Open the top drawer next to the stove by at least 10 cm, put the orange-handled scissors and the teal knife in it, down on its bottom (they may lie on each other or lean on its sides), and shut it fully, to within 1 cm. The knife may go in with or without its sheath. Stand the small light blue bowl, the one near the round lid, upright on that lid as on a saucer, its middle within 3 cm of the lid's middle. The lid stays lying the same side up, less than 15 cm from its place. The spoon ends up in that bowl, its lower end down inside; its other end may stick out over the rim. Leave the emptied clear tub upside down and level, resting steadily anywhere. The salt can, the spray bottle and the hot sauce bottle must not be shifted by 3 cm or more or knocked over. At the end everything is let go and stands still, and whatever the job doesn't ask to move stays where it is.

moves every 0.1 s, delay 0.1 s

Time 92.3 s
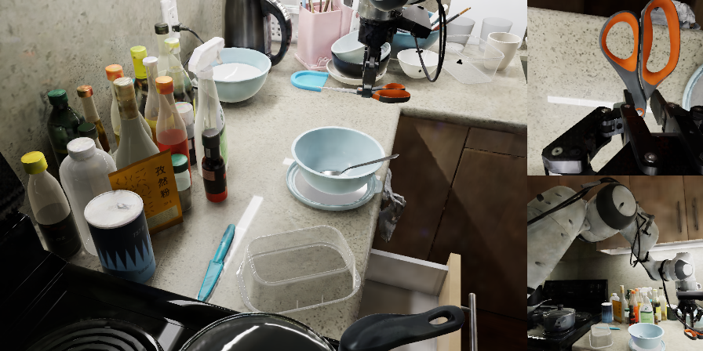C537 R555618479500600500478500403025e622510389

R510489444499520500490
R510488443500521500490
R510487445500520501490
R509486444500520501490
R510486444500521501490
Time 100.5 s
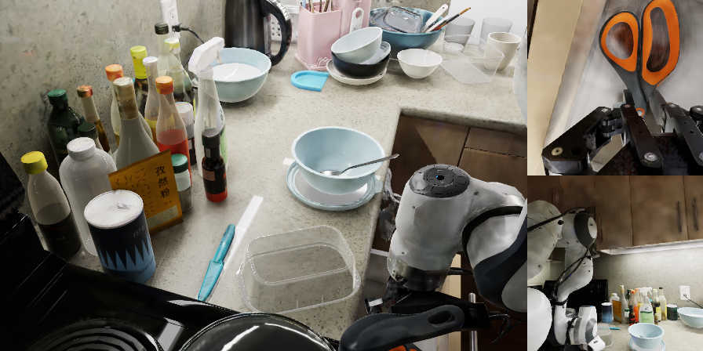C537 R556677363503600501400503495024e601511356

R496502498500501504514
R496501499500501504513
R497501499499501503513
R498501498499501503507
R499501498
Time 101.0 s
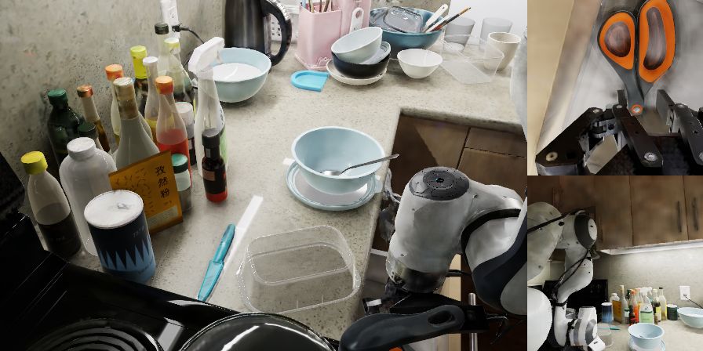C537 R555678363501600501400501495038e600512356

hold
R502500499
R502500499
R502499499
hold
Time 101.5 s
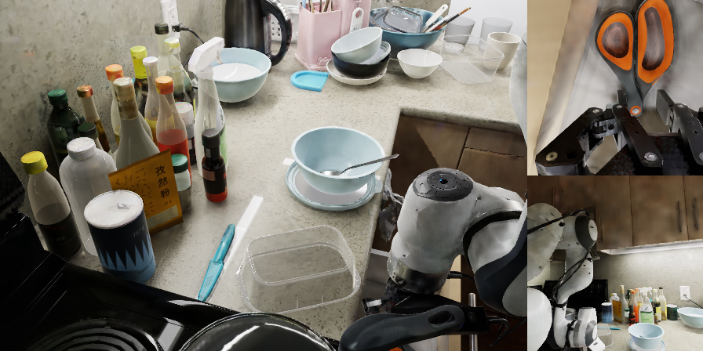C537 R555678363500600501400500496038e599513356

R500499499
hold
hold
hold
hold
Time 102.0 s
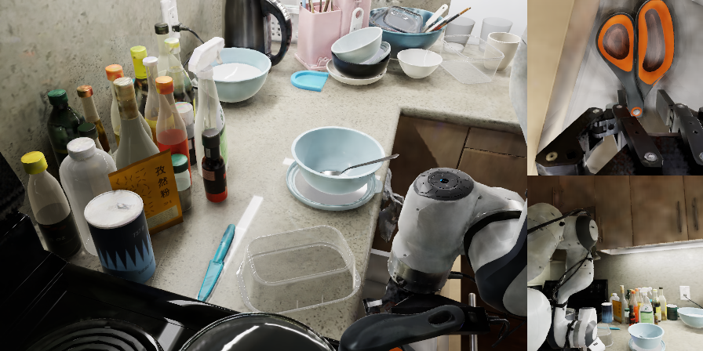C537 R555678363499600500400499496038e601512357

R500482500
R500465500
R500444501
R502428501501501499500
R503415502501502498500
R503408503
R507408501
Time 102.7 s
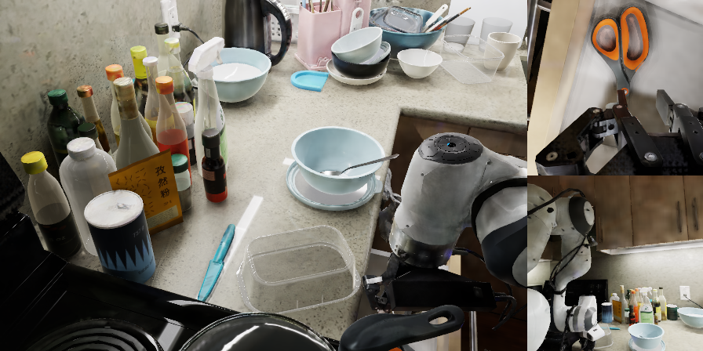C537 R552661363498600500400498499037e612501355

R510410500
R505419501500500498500
R499427503499501499500
R487445506499502499500
R475460509499503498500
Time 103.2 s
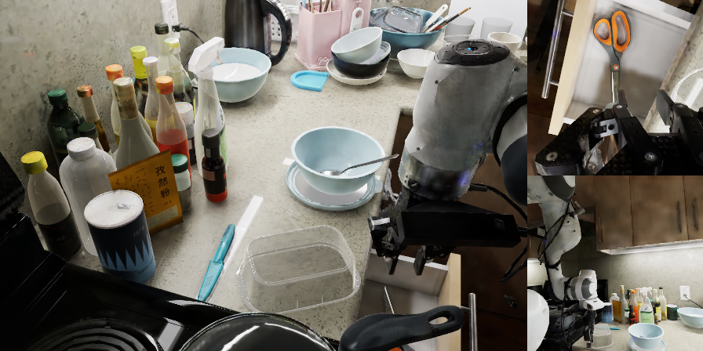C537 R550632364498600501400498501037e634488348

R473475509499502498500
R465487510498503497500
R460495511498504497500
R453501513498506497500
R462504510498505496500
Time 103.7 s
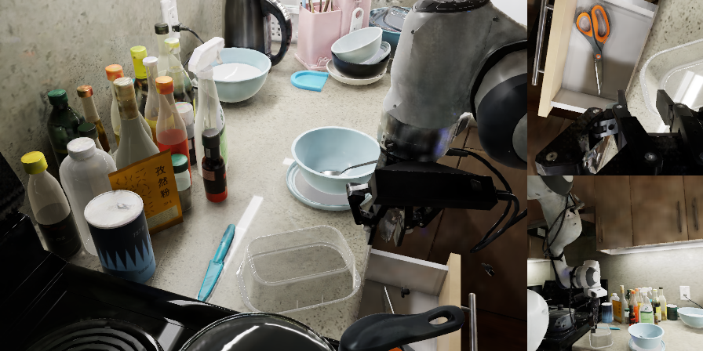C537 R540622368496600502400496503037e636488348

R460506512499505496500
R458506514499506496500
R453504516499506497500
R461503515500505496500
R460504516500505496500
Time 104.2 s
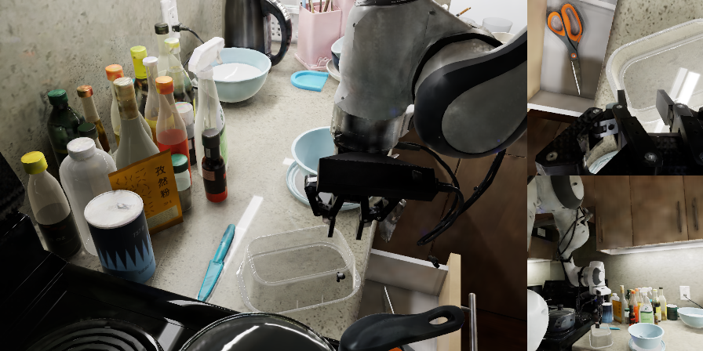C537 R526622372496600500400496508037e625492352

R457504516500506496500
R452504518501506496500
R461504515501505497500
R459505516501505496500
R458505516501505496500
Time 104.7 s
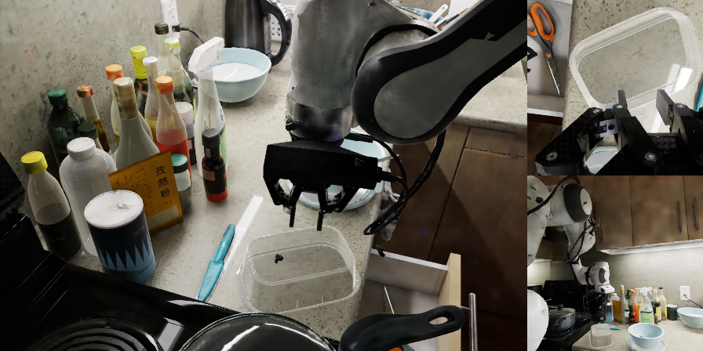C537 R512622377496600499401497514037e616498355

R452504518502506496500
R460504515502505496500
R458506515502505496500
R456506516502505496500
R454505517502505497500
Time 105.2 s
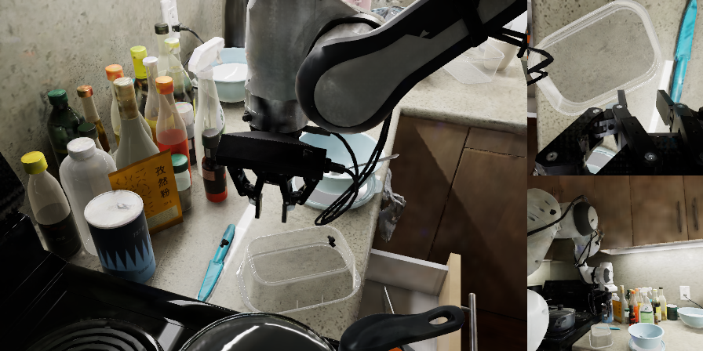C537 R499622381497600498402497520037e607506358

R460505515502504497500
R465511512503503497500
R471515510503503496500
R476516508503502496500
R479516507503502496500
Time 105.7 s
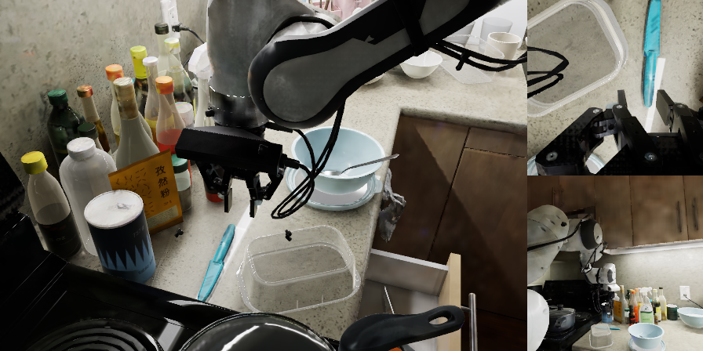C537 R487623385497600498403497523037e598515361

R483513507503502497500
R485511507503502497500
R488509506503501497500
R489508506503501496500
R490508505503501496500
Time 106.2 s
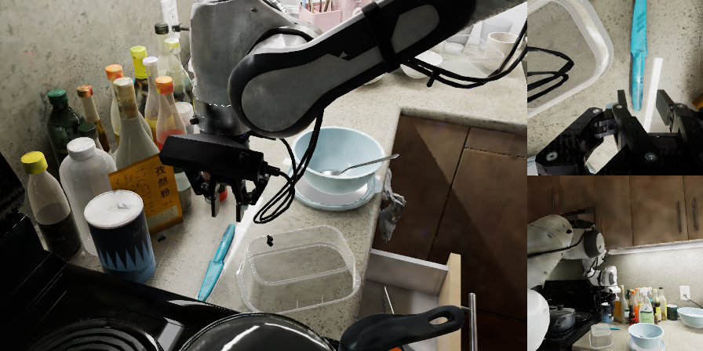C537 R482627387497600498403497524037e594522362

R490508505503501496500
R493507504503501497500
R495506503503501497500
R497504502503501497500
R498503502503501497500
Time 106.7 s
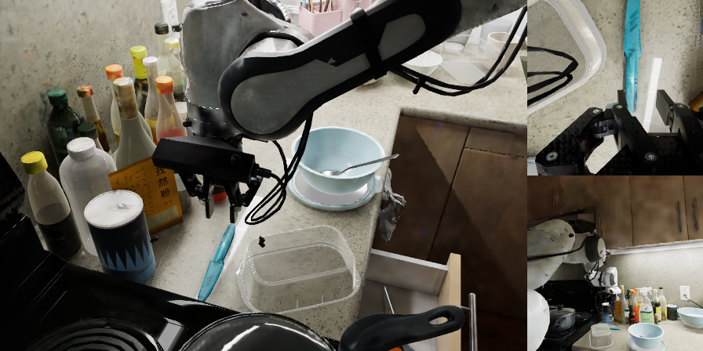C537 R479629388497600498403498524037e592525362

R499503502503501497500
R500503501503501497500
R499503501503501497500
R499502501502500498500
R499501501
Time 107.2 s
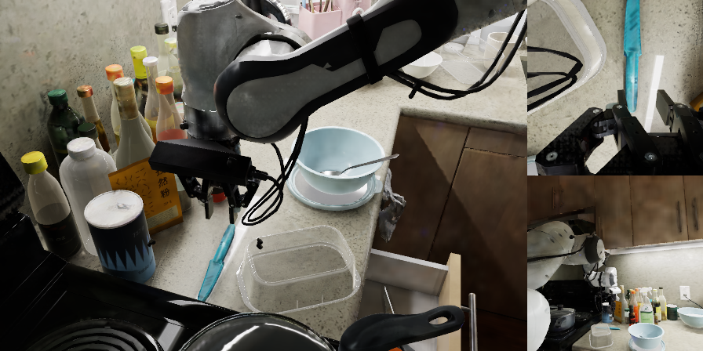C537 R479629388499600500403499525037e591527361

R500501502
R501500502
R501499502
hold
hold
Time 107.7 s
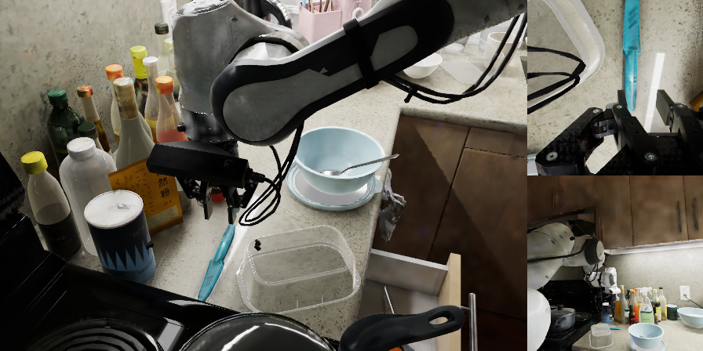C537 R479630388500600501403500525037e590528361

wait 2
R502514500
R503526501500498500500
R504534501
R502530502
R499527502500498502500
R498522502500498503500
R497519502500498503500
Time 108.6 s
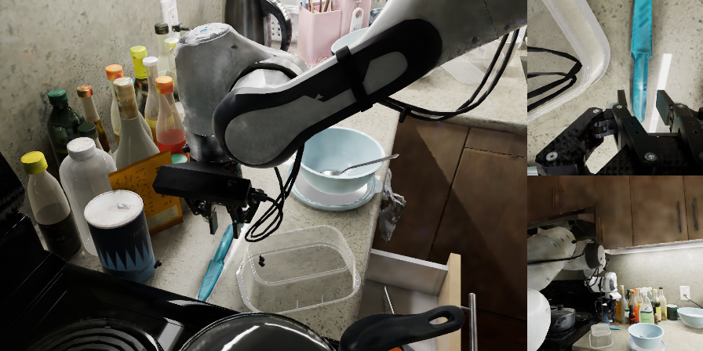C537 R480639388502600500403502525037e589532362

R497517502500498503500
R497515501500498503500
R496510501500498503500
R496509501500498503500
R496509502500498503500
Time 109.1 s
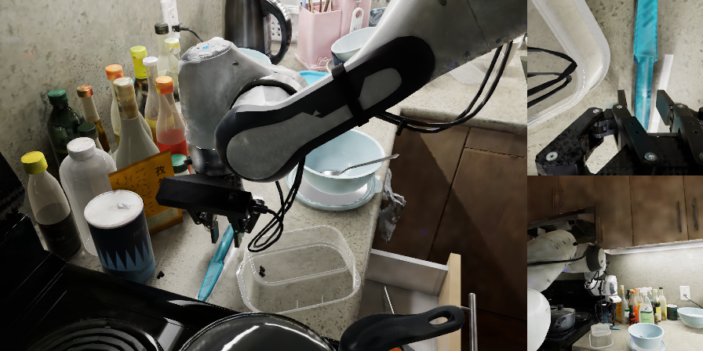C537 R481644388502600500403502525037e588534362

R496511502500498503500
R496512502500498503500
R496510502500498503500
R496507502500498503500
R495504502500498503500
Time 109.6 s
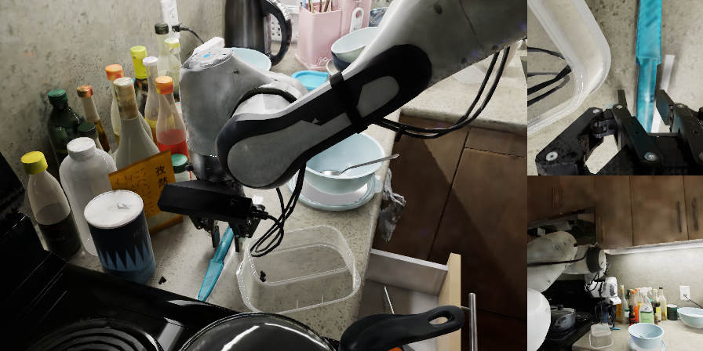C537 R481647388502600500403502525037e587535362

R495502502500498503500
R497502501500498502463
R499501500500498501463
R500501499500499501465
R501501499500500501474
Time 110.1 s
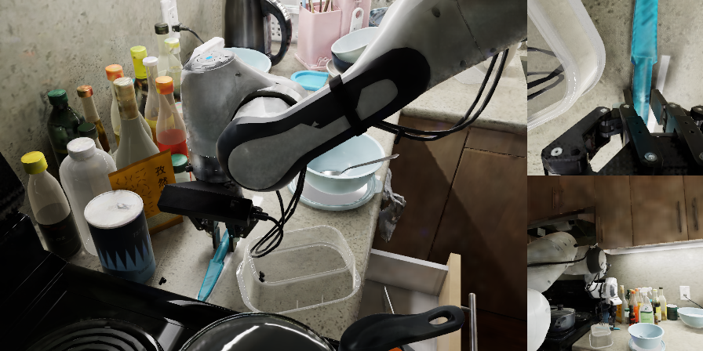C537 R479647389500600501403500523023e587536362

R502501499499500500481
R503501499499500500481
R503501499499500500481
R503501499
R503501499
R503501499
R503501499
R503501499
R503501499
R503501499
R503501499
R503501499
R503501499
R503501499
R503501499
R503477498
R504453498
R511436497
R519425495499499498490
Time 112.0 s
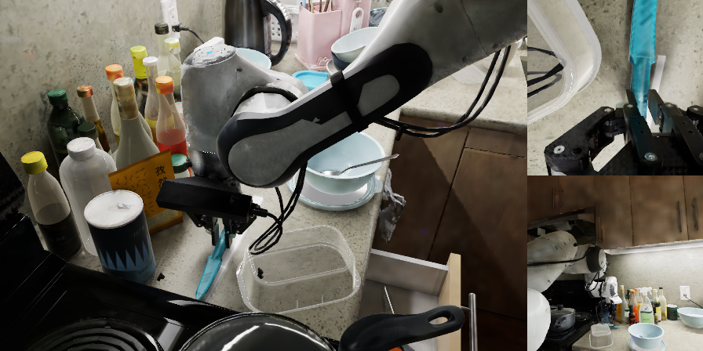C537 R478643390498600501403498522020e588533362

R536436491499498497490
R549452488498497497490
R552469488498497497490
R556482487498496497490
R556488487498496499490
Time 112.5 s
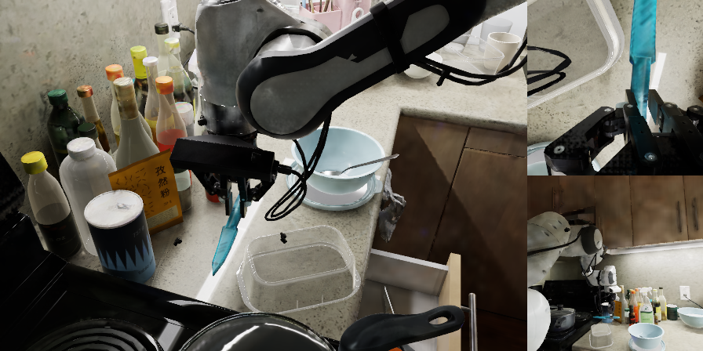C537 R487626388499600502402499519020e596518360

R557491487499496500490
R547491488499497500490
R548489488499497500490
R548488488499496501490
R552488488499495501490
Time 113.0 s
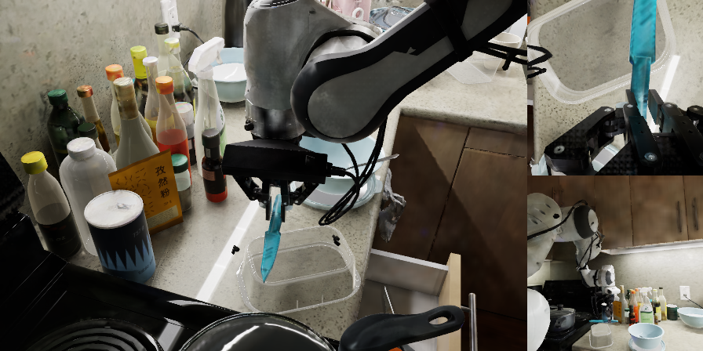C537 R503626385501600501401500514020e606507358

R543488489499496501490
R544488489499496501490
R545488488499496501490
R549489487499496501490
R540488489499497501490
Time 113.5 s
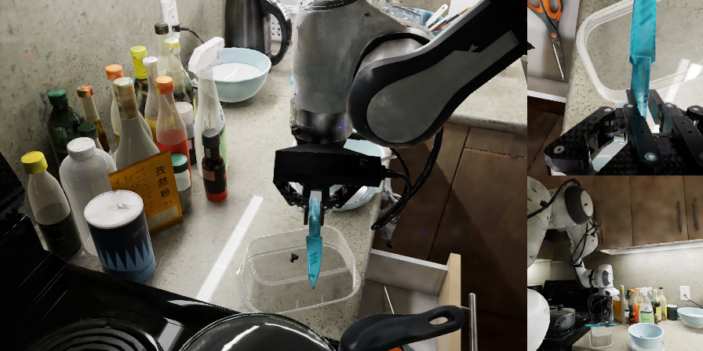C537 R519626383501600501400501508020e616498356

R542488489499497502490
R543487489499496502490
R548488488499495502490
R539488490499496501490
R540488489499496502490
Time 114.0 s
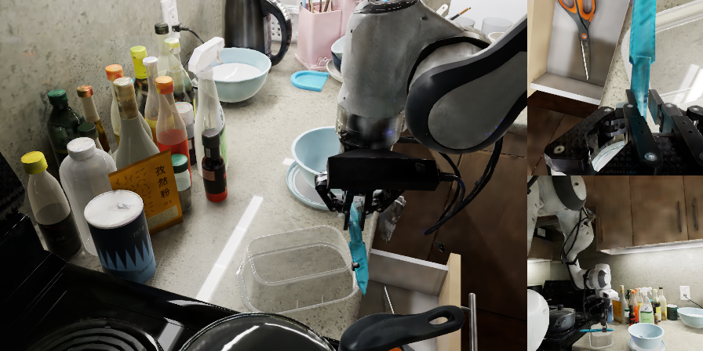C537 R534626380501600501400501503020e626492353

R541488489499496502490
R545489489499496502490
R537488491500497502490
R536495491500497502490
R535501491500497502490
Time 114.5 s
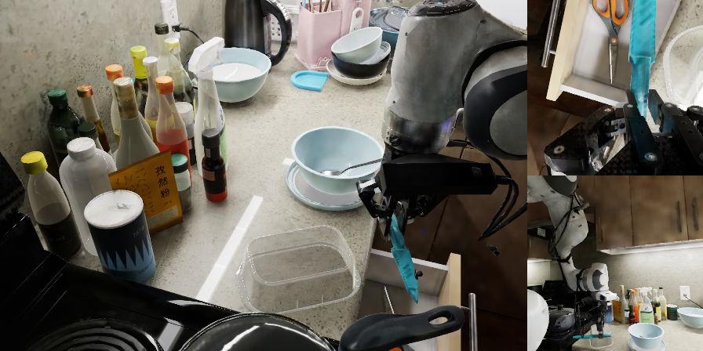C537 R549626377501600501400501498020e636488350

R532505492500497502490
R523511495
R513513497
R504513499
R500512500
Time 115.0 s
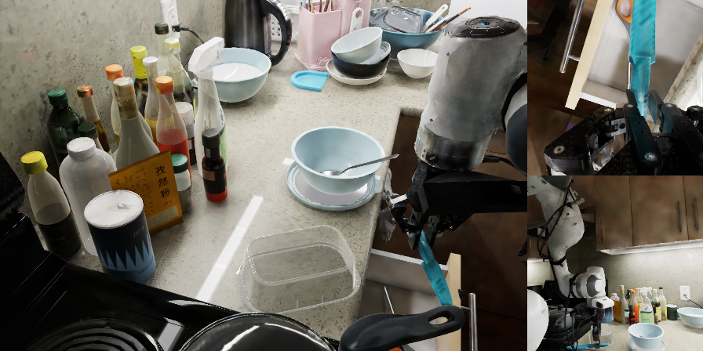C537 R560632375500600501400500495020e640486349

R496512501
R495511501
R494510501
R494509502
R494508502
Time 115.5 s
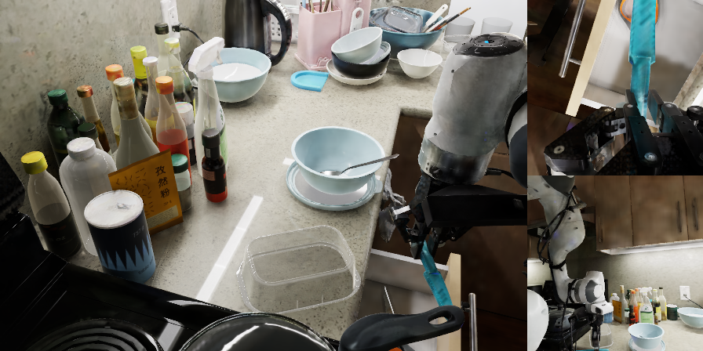C537 R561637374500600501400500495020e637487350

R495508502
R495505502
R494502502
R494500502
R493498502
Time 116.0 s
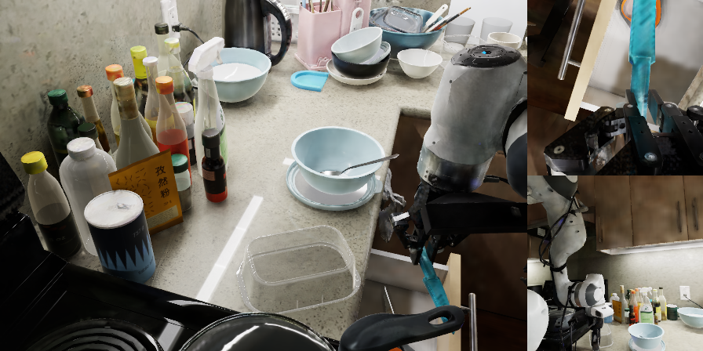C537 R562639374500600501400500495020e635488350

R493498502
R493498502
R494498502
R494498502
R496499501
R497500500
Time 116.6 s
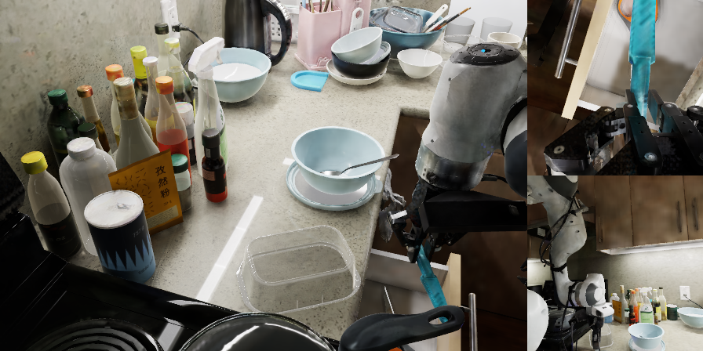C537 R560639375499600501400499495020e635488351

hold
hold
hold
R501500498
R501499499
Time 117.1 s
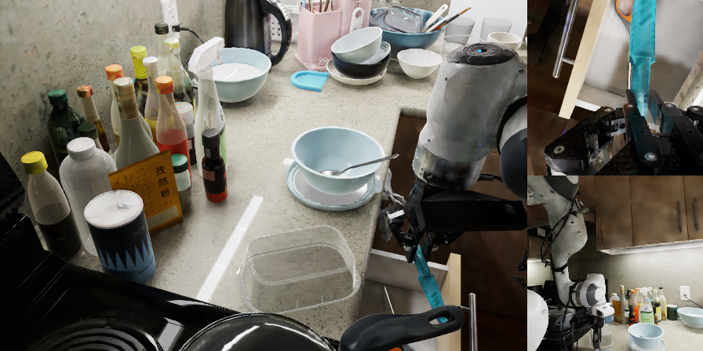C537 R560639375499600501400499495020e634488351

R501499499
R501499499
R501499499
R501499499
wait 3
R502514503
R503529506500502500490
R503529506
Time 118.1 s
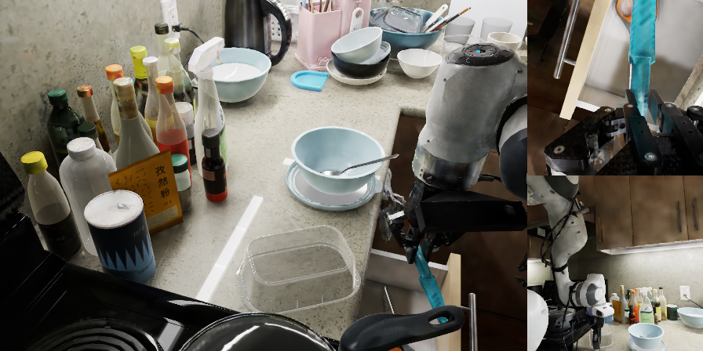C537 R560640375500600500400500495020e633489351

R501538508500503501490
R499543510500504501490
R497545509501502502490
R496545508
R496544507501499502490
